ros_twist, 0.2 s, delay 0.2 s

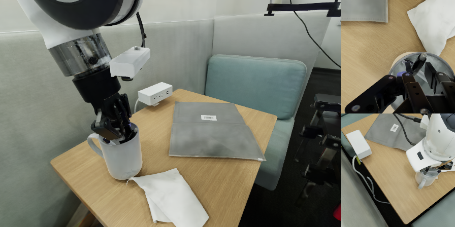R 589 288 104, -25 -12 -96, -46 89 0, 25. Camera 350 491 353, 44 -73 -52, -86 -51 0

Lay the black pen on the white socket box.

twist: {linear: {x: -0.002, y: -0.001, z: -0.001}, angular: {x: 0.00, y: 0.00, z: 0.00}}
gripper: {position: 0.025}
